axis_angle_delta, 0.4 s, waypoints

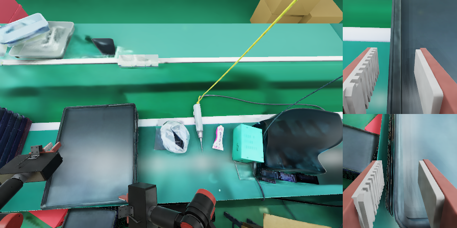R 351 180 163, 10 71 -69, 98 5 20, 26. L 561 478 157, 76 3 -65, 4 -100 0, 25. Camera 424 23 763, 40 -4 -91, -4 -100 3

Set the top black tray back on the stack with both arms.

right position: -0.4 -9.6 3.8; rotation: -0.43 0.70 -0.57 0.1; gripper: 7.0
left position: -6.7 2.3 6.1; rotation: 0.55 -0.74 0.39 0.4; gripper: 7.0
